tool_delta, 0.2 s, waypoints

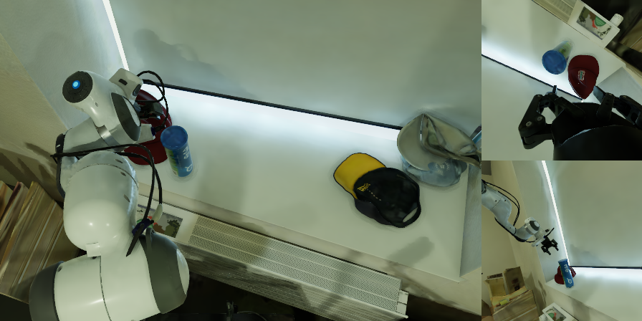R -272 997 644, 16 92 35, -96 22 -14, 88. Camera 1282, 0 89 46, 100 0 0

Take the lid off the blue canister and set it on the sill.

R523475500490506500501
